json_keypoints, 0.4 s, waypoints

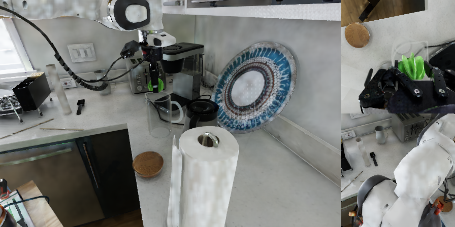R 615 -84 239, 3 1 -100, 70 71 3, 61. Camera 145 -569 514, 65 56 -51, 64 -76 -2
{"arm": {"points": [612.2, -85.7, 358.5, 586.8, -112.8, 237.4, 644.0, -55.3, 239.7]}}

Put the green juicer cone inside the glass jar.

{"arm": {"points": [623.4, -80.6, 338.5, 608.9, -95.0, 218.5, 639.0, -67.3, 218.5]}}
